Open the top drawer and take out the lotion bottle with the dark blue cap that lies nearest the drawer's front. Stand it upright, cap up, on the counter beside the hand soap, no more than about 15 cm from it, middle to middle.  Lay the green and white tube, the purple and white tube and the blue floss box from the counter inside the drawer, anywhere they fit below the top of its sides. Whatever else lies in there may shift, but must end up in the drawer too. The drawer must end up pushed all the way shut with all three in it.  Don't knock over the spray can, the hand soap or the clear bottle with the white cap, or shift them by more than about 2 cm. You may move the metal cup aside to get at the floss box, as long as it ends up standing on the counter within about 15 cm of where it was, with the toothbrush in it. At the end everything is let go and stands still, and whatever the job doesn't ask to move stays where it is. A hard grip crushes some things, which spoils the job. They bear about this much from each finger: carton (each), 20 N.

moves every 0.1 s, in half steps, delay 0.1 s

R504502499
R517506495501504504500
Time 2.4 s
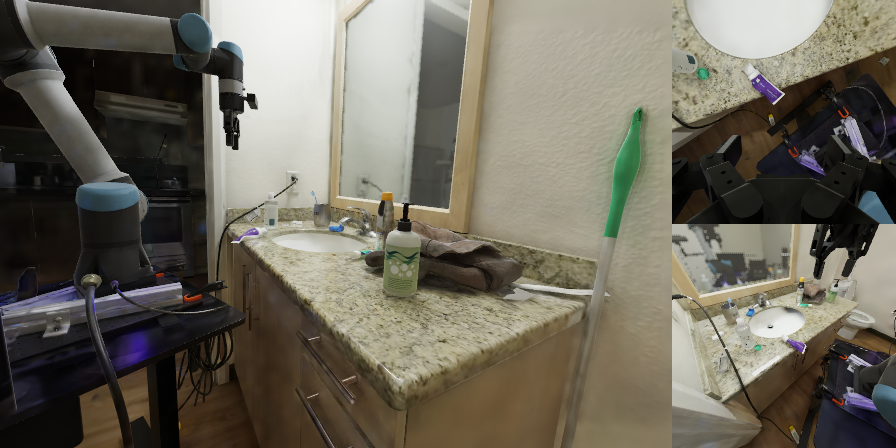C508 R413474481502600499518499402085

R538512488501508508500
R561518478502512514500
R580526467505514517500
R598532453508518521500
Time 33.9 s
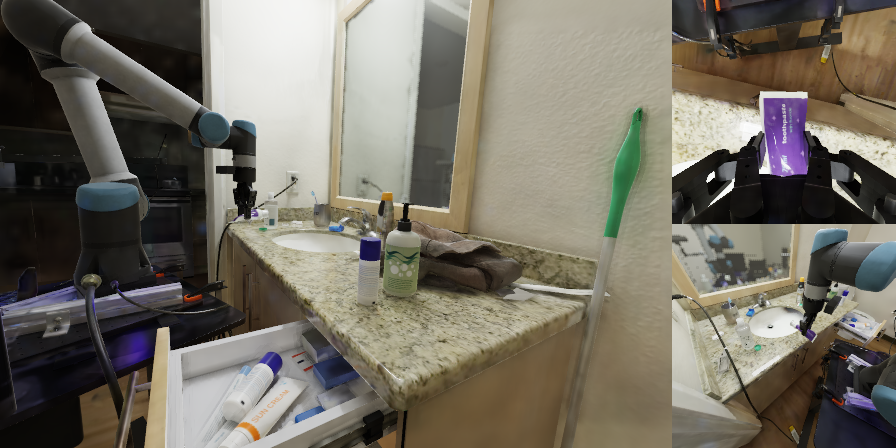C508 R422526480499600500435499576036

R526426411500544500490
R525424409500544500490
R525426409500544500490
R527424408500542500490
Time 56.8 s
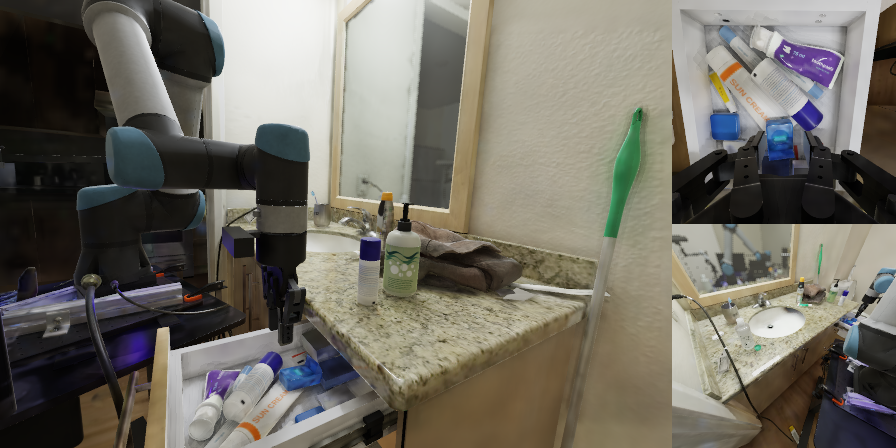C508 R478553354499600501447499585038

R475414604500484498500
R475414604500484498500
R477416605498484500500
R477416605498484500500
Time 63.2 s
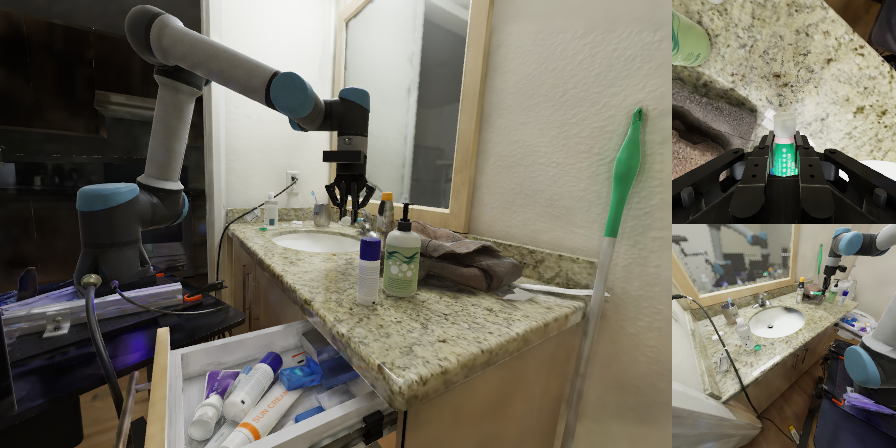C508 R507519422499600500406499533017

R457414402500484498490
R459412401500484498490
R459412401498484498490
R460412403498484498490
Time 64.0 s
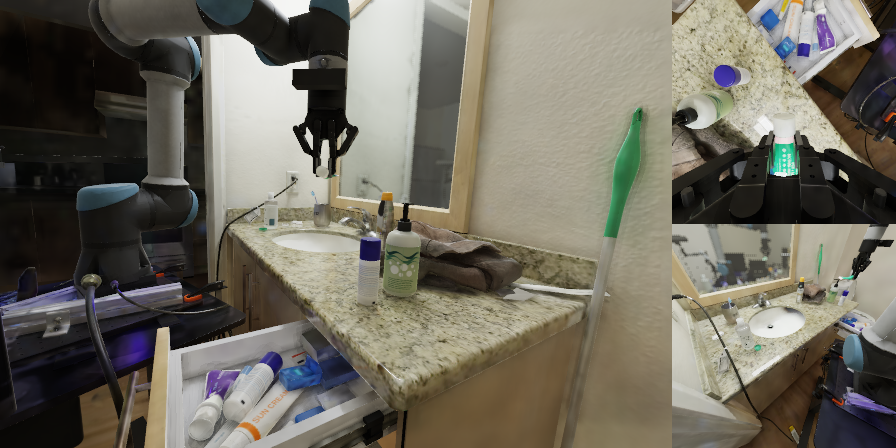C508 R494493390499600500401499515017

R500494498
R498494498
R498494498
R500496498
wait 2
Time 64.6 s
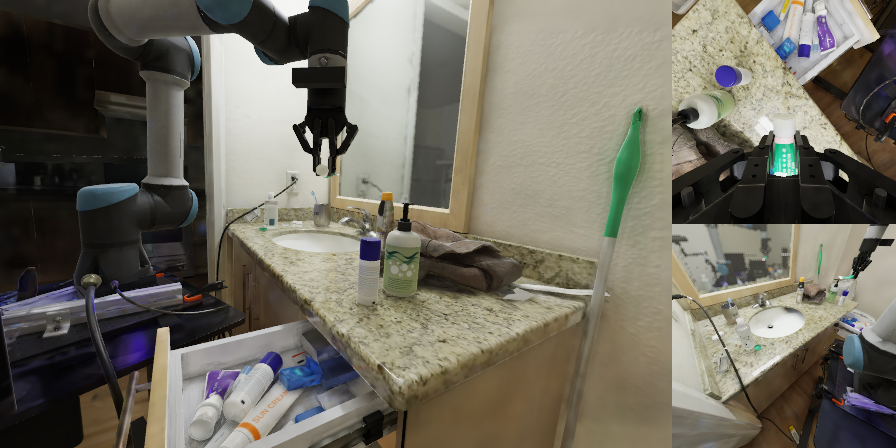C508 R493492390500600500401500515017

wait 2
R501514484500506500490
R502554439500522500490
R496610381500542500490
R480660331500562502490
R453692305500574502490
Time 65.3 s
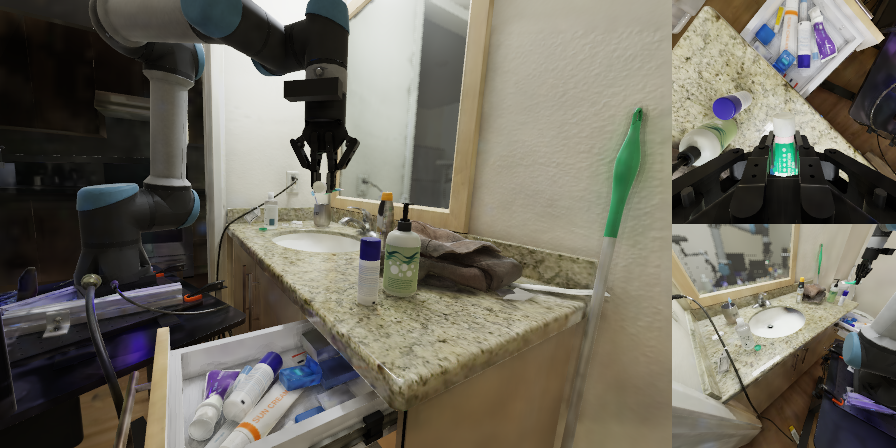C508 R493508372500600499407500536017

R423704302502582502490
R397700320502580500490
R386676353502572500490
R397640395500558500490
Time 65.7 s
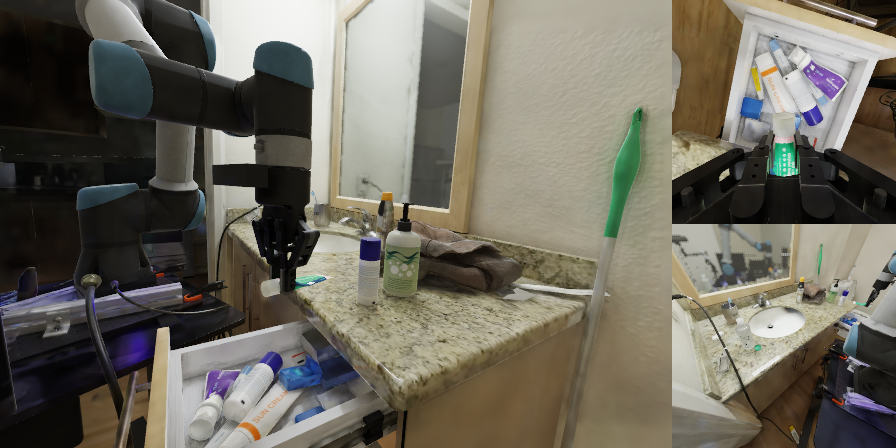C508 R476543338500600500436500577017

R429590439500538500490
R468542477500518500490
R491514497
R499506504
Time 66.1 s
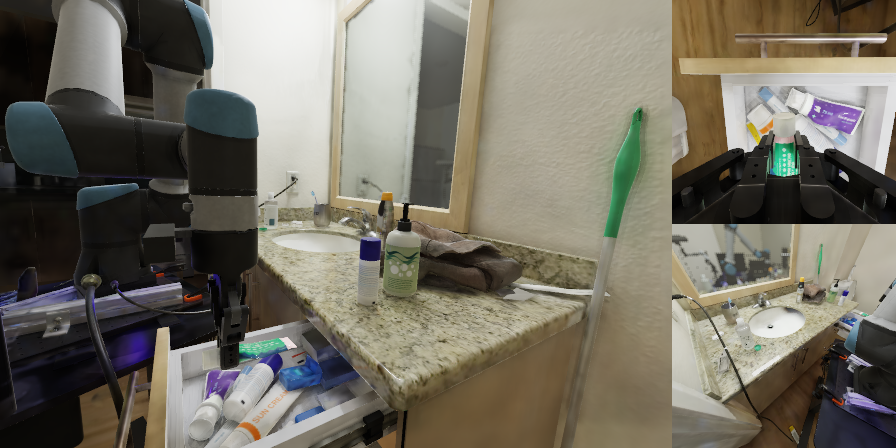C508 R468554330500600499449501586017

R499504504
R501504504
hold
hold
hold
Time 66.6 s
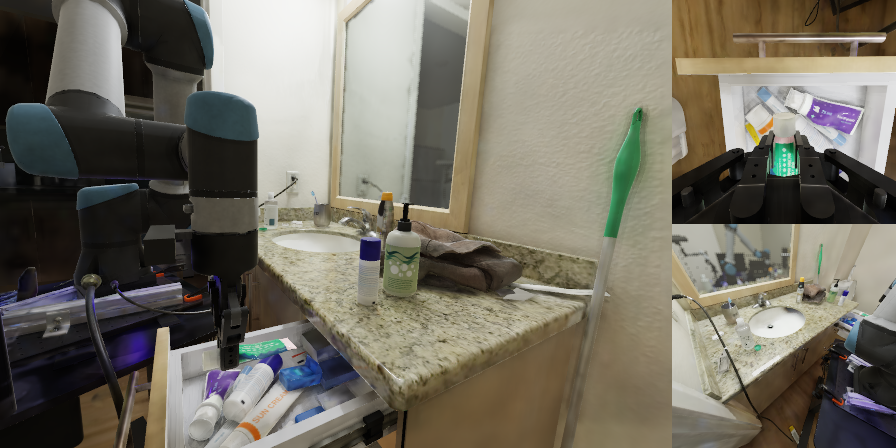C508 R467554331500600500449500586017

hold
R539524504
R612572514
R642594523
R594564519
R528520508
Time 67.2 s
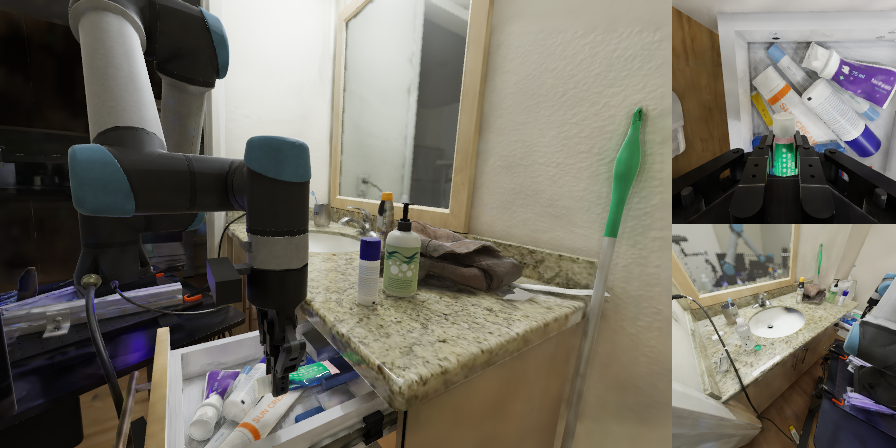C508 R486567334500600500449500586017

hold
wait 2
R504510501
R509520505
R513530506
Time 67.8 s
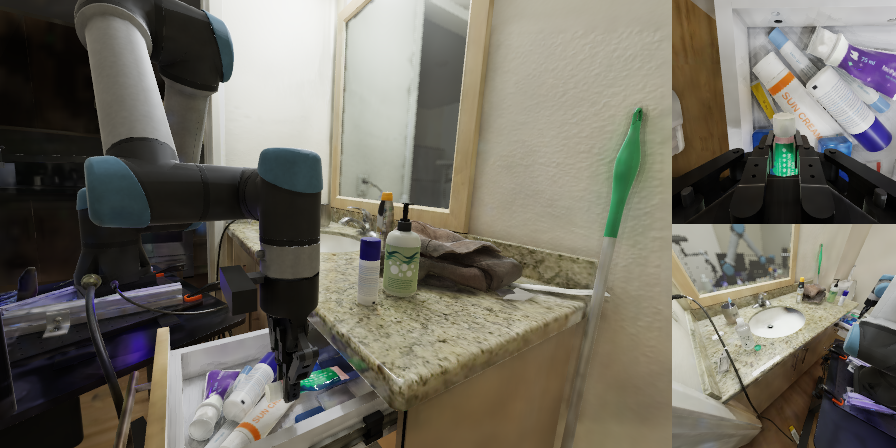C508 R487568334500600500449500586017

R513530506
R509522505
R507518505
R507516503
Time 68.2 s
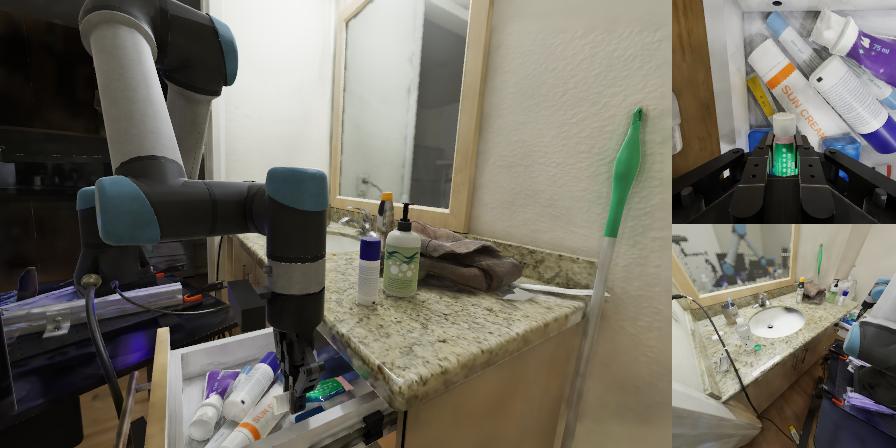C508 R489573335500600500449500586017

R507516503
R507510503
R504504501500500500517
R502502502500500500517
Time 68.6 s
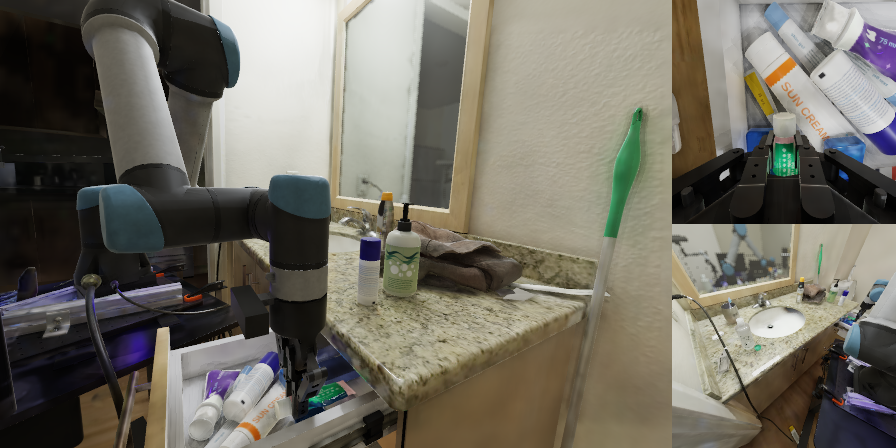C508 R489575335500600500449500586017

R502500500500500500517
R502500500500500500511
hold
hold
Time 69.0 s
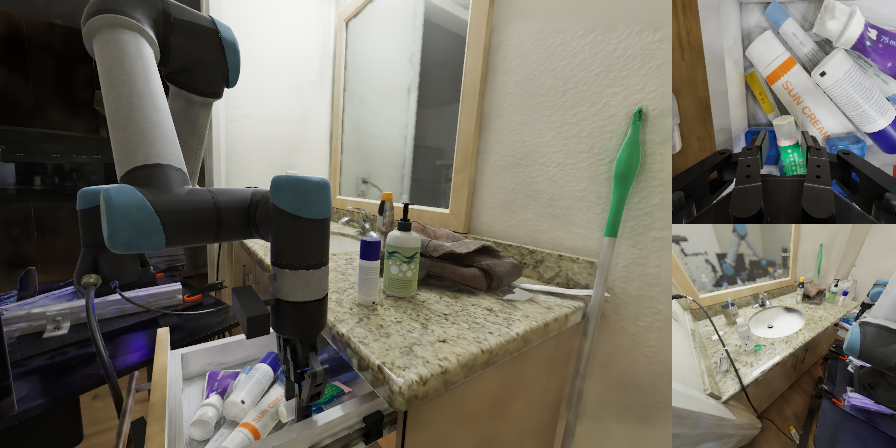C508 R490575335500600500449500586034

hold
hold
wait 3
R484460490
R468420481
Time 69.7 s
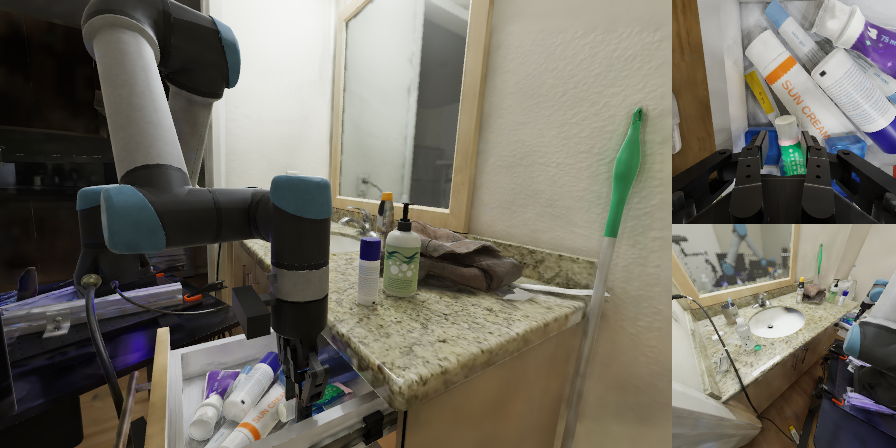C508 R489574335500600500449500586034

R451392472500500502516
R444394469501500504516
R428406459499502508516
R421414452498502512505
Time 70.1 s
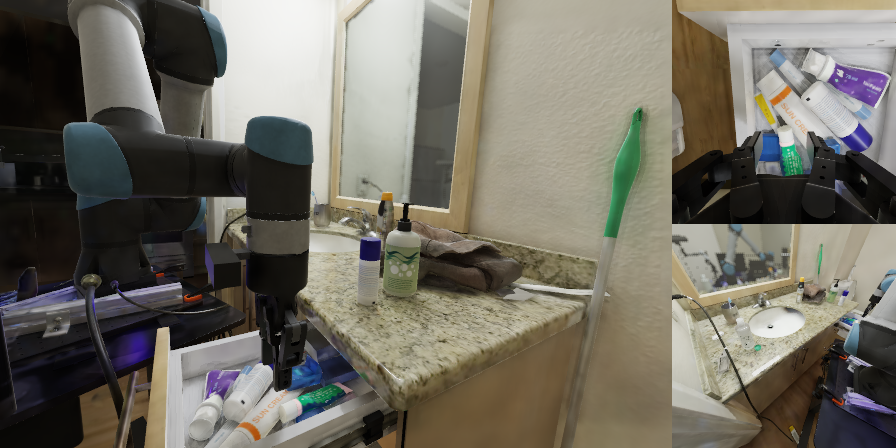C508 R479555330497600501450498586050

R413420450496502515500
R413418450496502515500
R413418450496502513500
R412418448498502514500
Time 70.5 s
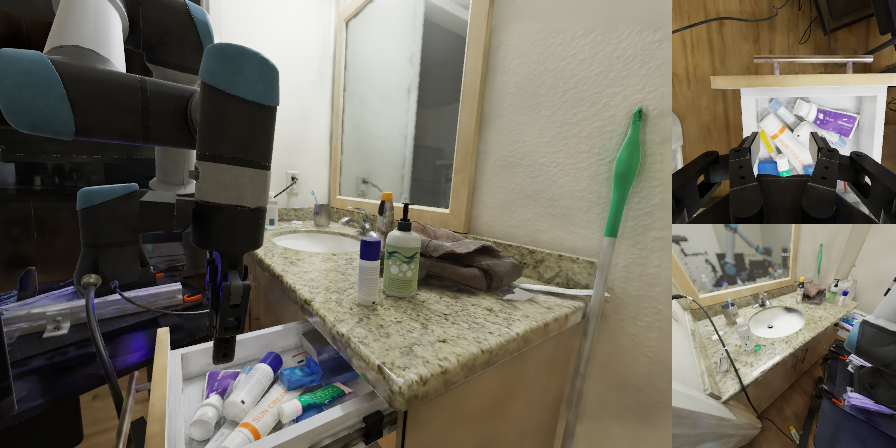C508 R464542322488599500451494587050

R443446465499502508500
R475474482
R497494496
R497494496
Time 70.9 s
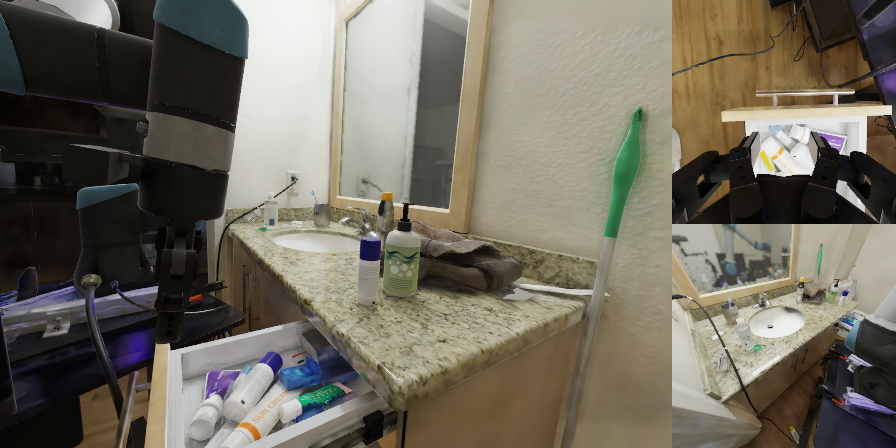C508 R457536318484599500452492587050

R497494496
R498496498
hold
hold
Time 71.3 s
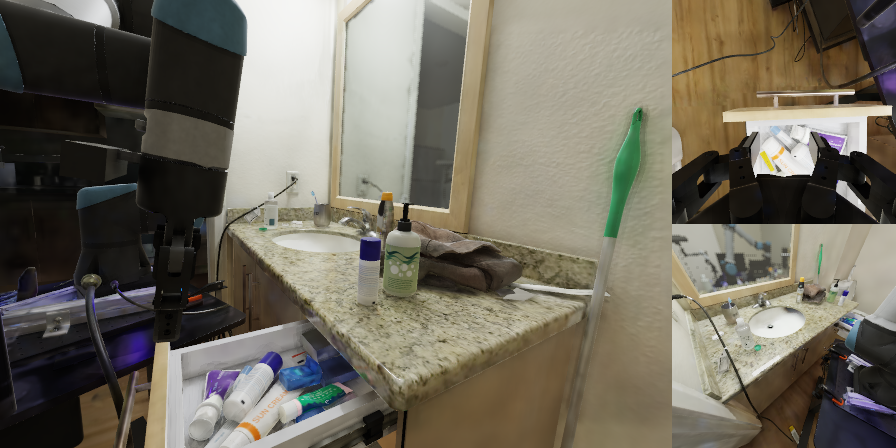C508 R457535317484599500452493587050

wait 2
R479536485500500510500
R432610457501502528500
R388676437503504544500
R392664449505502540500
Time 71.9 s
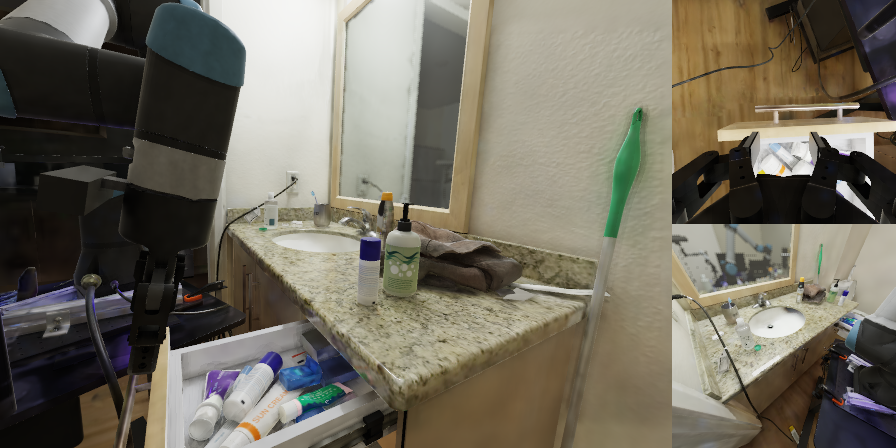C508 R450546313474597499454488588050

R440590478504500522500
R483528497501500508500
R498504502
R500504502
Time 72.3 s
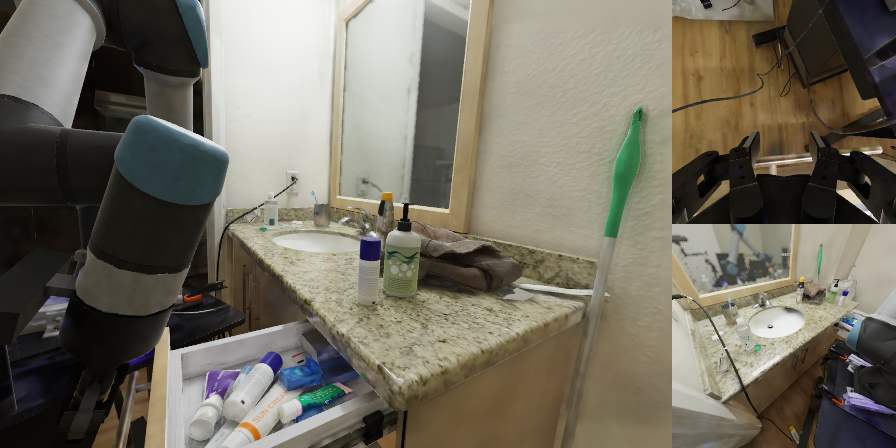C508 R439561308461592501457481588050

R500504502
R500504502
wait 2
R498514502
R496526503
R493534505
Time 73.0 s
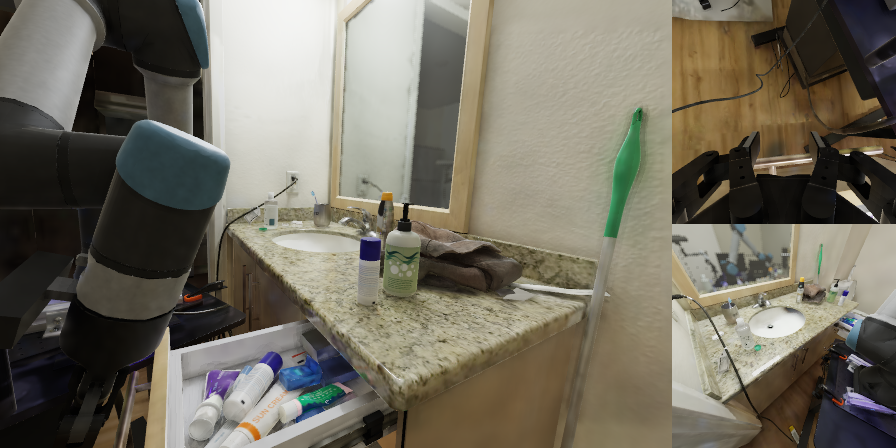C508 R439564308461592501457480588050

R491532506
R490532504
R490532504
R490534504
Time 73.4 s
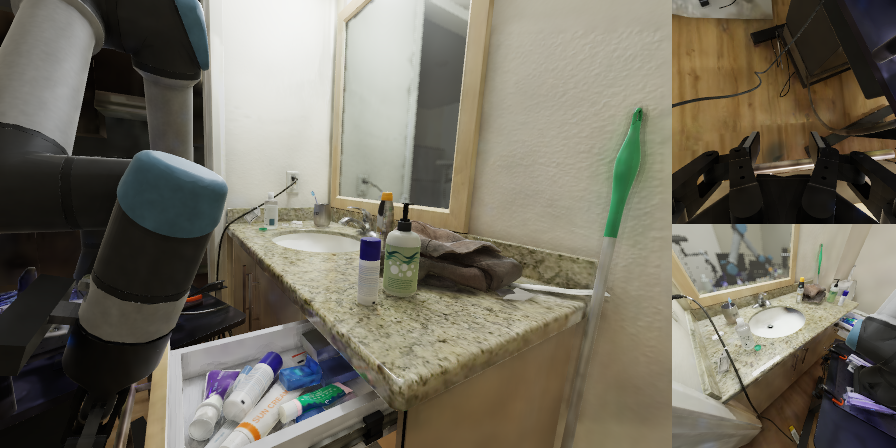C508 R438569309461592501457480588050

R490526504
R503516506504500497500
R516508512505500493500
R527506516505500491500
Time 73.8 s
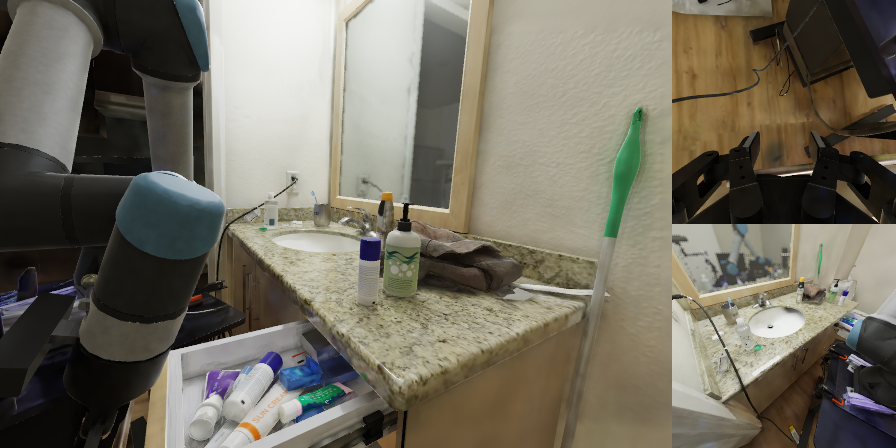C508 R438573310462593503456480588050

R527504518503500493500
R529502517503500493500
R529504517505500493500
R529504517505500491500
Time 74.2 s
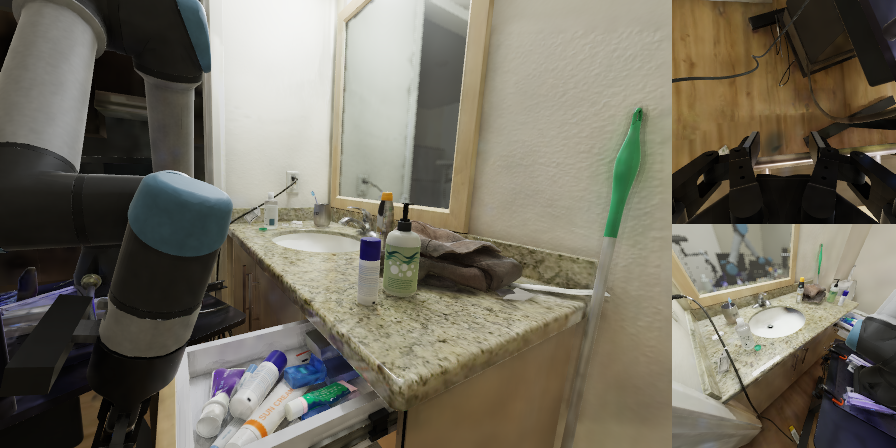C508 R443573313466594505456480587050

R529502517505500491500
R531502517506500489500
R534500519508500488500
R534500519508500487500
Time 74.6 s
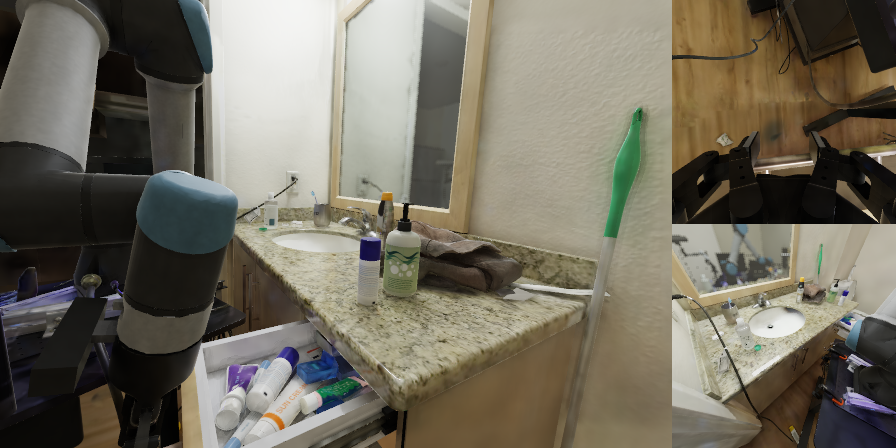C508 R448574316472596509454479586050

R534500519506500489500
R533500517506500487500
R524498512505498491500
R525500514505498491500
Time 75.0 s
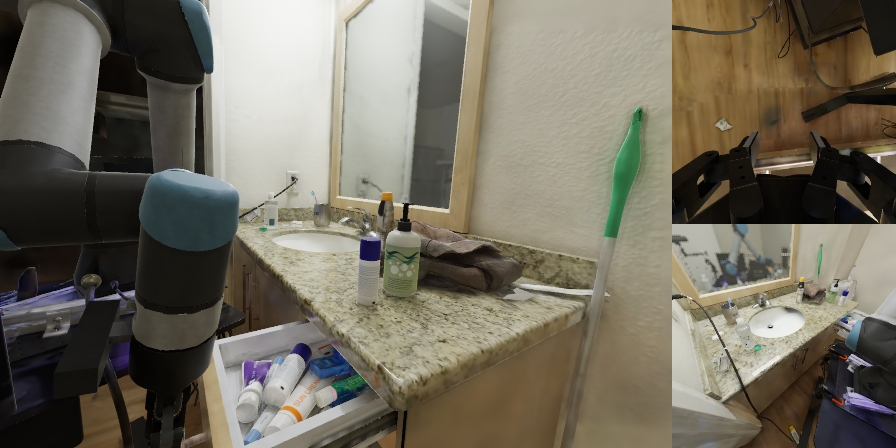C508 R453575319479597513453479586050

R527498514505500491500
R534500519506500487500
R533500517506500487500
R534500519506500487500
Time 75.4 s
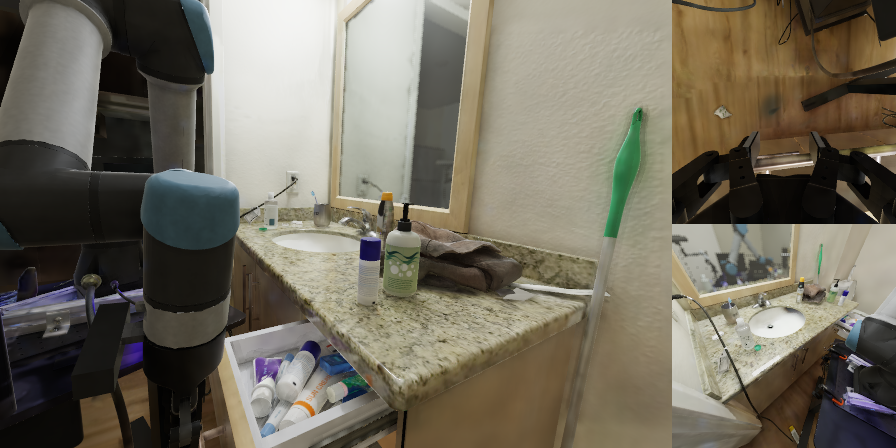C508 R458575322485598516451479585050

R534498519506500489500
R525500514505500491500
R525500514505498491500
R527502516506500489500
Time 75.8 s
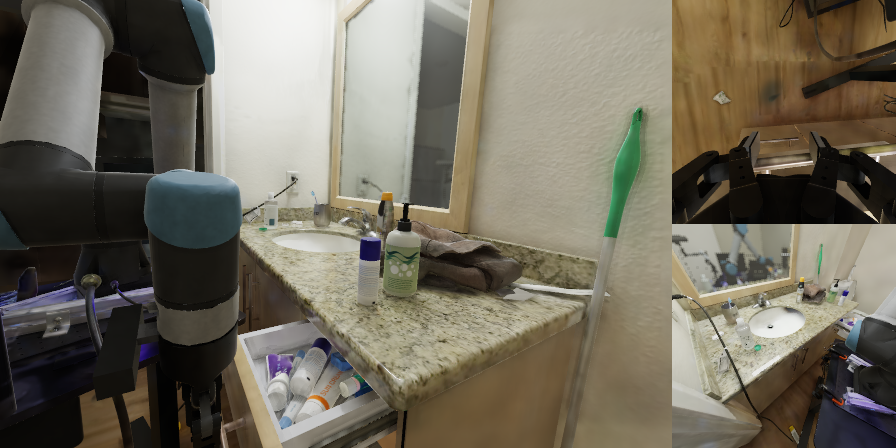C508 R462575324491598519450479584050

R534502519508500488500
R534502519508500488500
R531502517506500489500
R531502517506500487500
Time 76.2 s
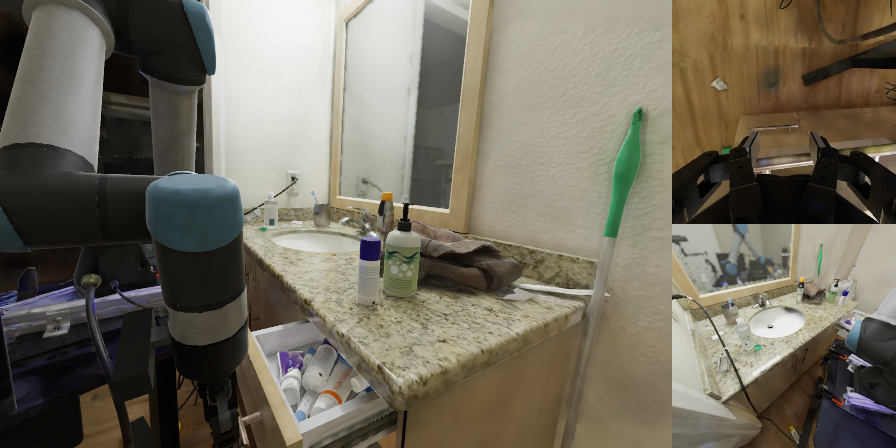C508 R468575328498597523449479583050

R527502514504500489500
R527502516507498491500
R527502518507498491500
R532502521506500489500
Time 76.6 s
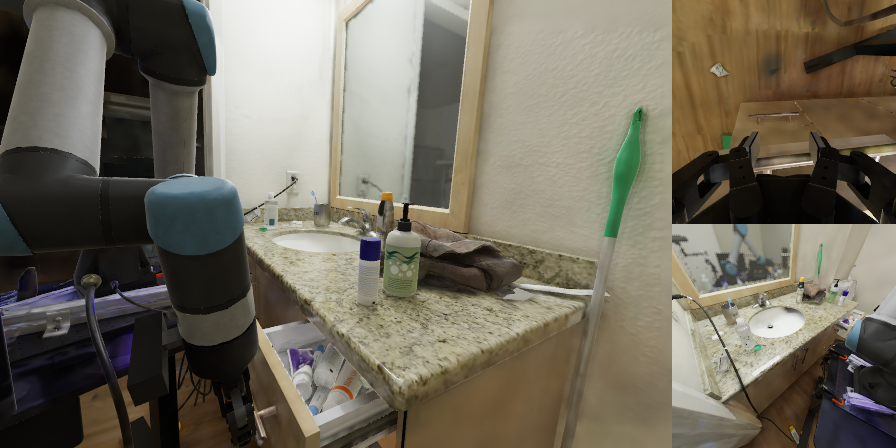C508 R472575330503596527447479582050

R532502521506500487500
R532502521506500489500
R532502519508498488500
R527502516507500491500
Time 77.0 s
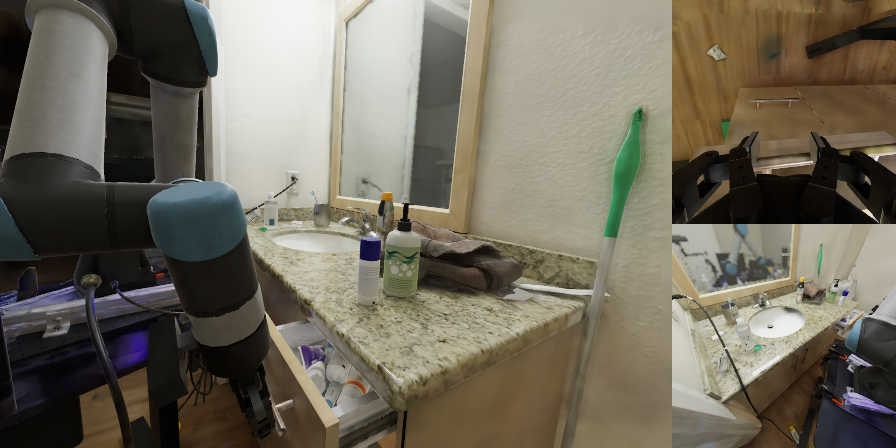C508 R478576333510595530446480582050

R527502516507500491500
R527502518505500491500
R532502519506500489500
R532502519506500489500
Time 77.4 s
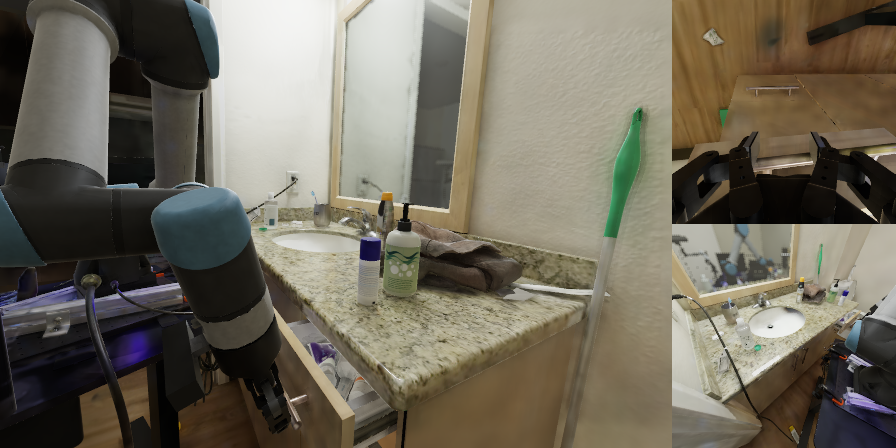C508 R482576336516593534445480581050

R532502519506500489500
R532502519506498489500
R530502519506498489500
R529502517505500491500
